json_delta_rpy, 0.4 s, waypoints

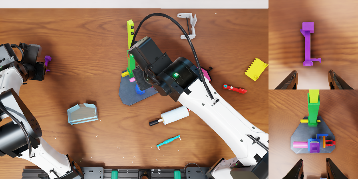R 322 4 254, 47 20 -86, 42 -91 2, 25. L 417 422 70, 52 -6 -85, -13 -99 -1, 35. Camera 29 36 909, 33 0 -94, 0 -100 0

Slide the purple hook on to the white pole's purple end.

{"right": {"position": {"x": 0.1, "y": 0.1, "z": -0.3}, "rotation": {"roll": 0.1, "pitch": 0.0, "yaw": 0.0}, "grip": 0.27}, "left": {"position": {"x": 3.7, "y": 9.2, "z": -1.5}, "rotation": {"roll": 0.5, "pitch": 0.5, "yaw": 1.5}}}
